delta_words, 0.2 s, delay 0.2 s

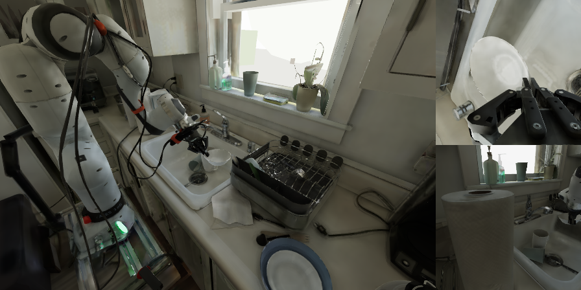R -65 525 727, 56 80 -20, -79 59 17, 4. Camera 576, -1 54 84, 100 1 0

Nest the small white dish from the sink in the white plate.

R left 31 up 121 near 65 tipnear 1 cw 4 close 4
